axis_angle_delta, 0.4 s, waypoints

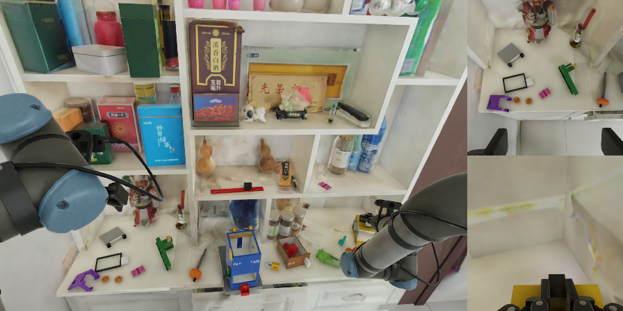R 628 -548 98, 82 -26 -51, -30 -95 0, 17. L 370 363 413, 46 -1 -89, -1 -100 1, 87. Camera -95 108 817, 86 -9 -50, -8 -100 3

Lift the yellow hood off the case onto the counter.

right position: 0.1 0.1 -0.2; rotation: 0.05 0.99 0.15 0.3; gripper: 3.4
